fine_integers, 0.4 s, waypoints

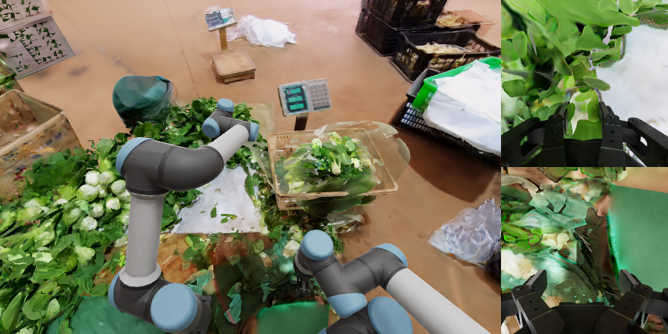R 126 -80 124, 0 0 -100, -99 12 0, 85. L 707 291 110, -9 22 -97, -76 -64 -7, 33. Camera -110 67 987, 64 4 -77, 6 -100 -1
12625,-7978,12367,-20851,23469,48,8486,70663,29055,11002,-26987,12434,2664,3303

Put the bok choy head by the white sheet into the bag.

12634,-7974,12387,-20843,23462,64,8500,68032,18756,20637,-24072,18591,1994,3
